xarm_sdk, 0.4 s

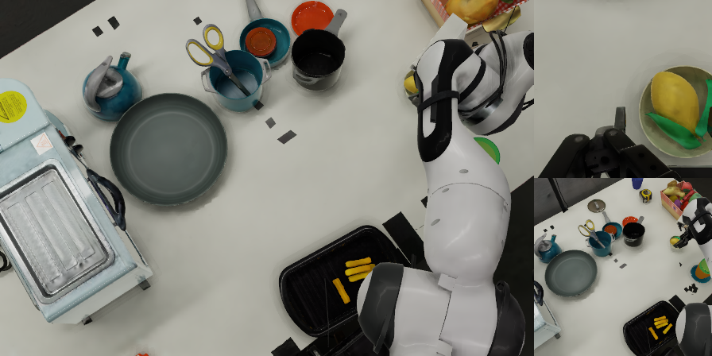R 509 -619 67, 33 11 -94, 25 -97 -3, 66. Camera 315 -61 1281, 19 -14 -97, -60 -80 0
arm.set_servo_cartesian([508.6, -618.6, 67.1, -178.3, -20.5, 13.8])
arm.set_gripper_position(640)

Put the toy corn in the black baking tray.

arm.set_servo_cartesian([524.7, -626.1, 49.1, -179.6, -22.0, 14.2])
arm.set_gripper_position(643)
